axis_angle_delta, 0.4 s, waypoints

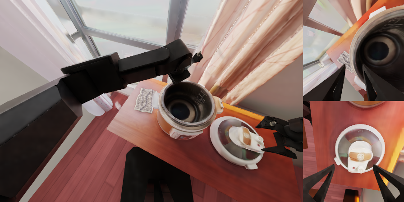R 298 -447 169, 0 20 -98, 95 -31 -6, 98. L 544 -75 275, 29 -14 -95, -88 -44 -21, 42. Base. Camera 218 24 624, 50 3 -86, 2 -100 -2

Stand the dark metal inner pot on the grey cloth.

right position: -0.2 11.0 8.3; rotation: 0.09 0.25 0.96 24.2; gripper: 4.1
left position: 0.0 0.0 0.0
